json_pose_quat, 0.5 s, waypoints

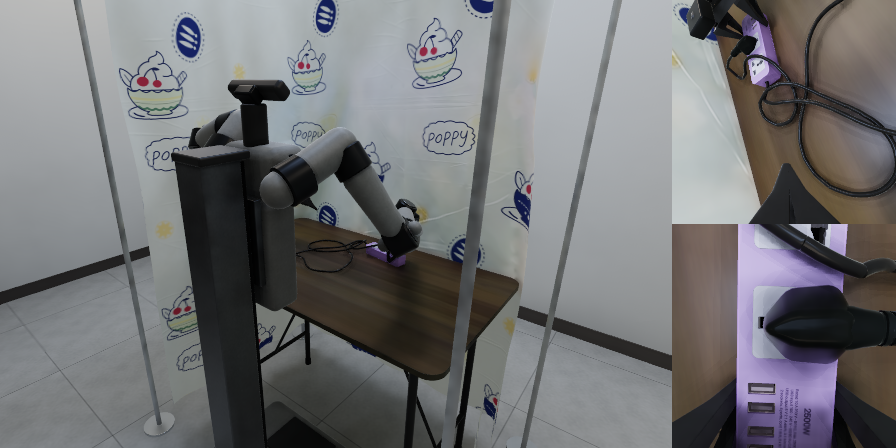R 505 -87 23, 6 38 -92, 99 -14 0, 49. L 437 226 160, 26 -76 -59, -66 31 -68, 0. Camera -645 -751 628, 73 59 -34, 63 -78 0
{"right": {"position": [0.505, -0.087, 0.023], "rotation": [0.127, -0.742, -0.642, -0.147], "gripper": 0.049}, "left": {"position": [0.437, 0.226, 0.160], "rotation": [0.053, 0.382, -0.807, 0.448], "gripper": 0.000}}

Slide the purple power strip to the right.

{"right": {"position": [0.513, -0.133, 0.025], "rotation": [0.132, -0.716, -0.670, -0.142], "gripper": 0.005}}
